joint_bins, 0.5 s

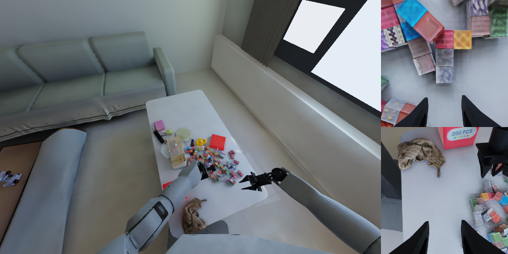R joints 4 -52 32 87 -5 16 60, 346 -249 229, -10 76 -64, 99 13 1, 34. L joints 17 7 -48 -51 -26 30 39, 464 -39 46, 6 -26 -96, -97 -24 0, 36. Torso joints -170. Base. Camera 162 59 1059, 61 0 -80, 0 -100 -1

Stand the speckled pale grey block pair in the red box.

128 128 128 128 128 128 128 98 133 118 128 153 128 116 120 102 128 128 128 128
